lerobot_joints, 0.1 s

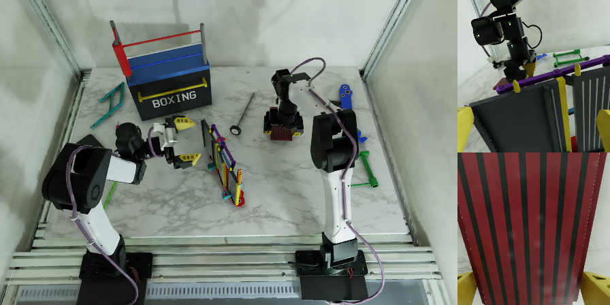R joints 14 132 110 -68 0 17, 434 -202 38, 0 0 -100, -8 -100 0, 75. L joints -9 103 33 71 69 12, 319 85 173, 18 -98 1, -96 -18 -21, 92. Camera -170 -5 946, 50 -1 -87, -1 -100 1
{"right_j1.pos": 14.4, "right_j2.pos": 132.2, "right_j3.pos": 110.2, "right_j4.pos": -68.1, "right_j5.pos": 0.0, "right_j6.pos": 17.4, "right_grip.pos": 81, "left_j1.pos": -9.4, "left_j2.pos": 102.7, "left_j3.pos": 32.9, "left_j4.pos": 70.8, "left_j5.pos": 68.9, "left_j6.pos": 11.6, "left_grip.pos": 99}

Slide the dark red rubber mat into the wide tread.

{"right_j1.pos": 14.5, "right_j2.pos": 130.3, "right_j3.pos": 111.6, "right_j4.pos": -71.7, "right_j5.pos": 0.1, "right_j6.pos": 18.4, "right_grip.pos": 37, "left_j1.pos": -9.4, "left_j2.pos": 102.7, "left_j3.pos": 32.9, "left_j4.pos": 70.8, "left_j5.pos": 68.9, "left_j6.pos": 11.6, "left_grip.pos": 100}
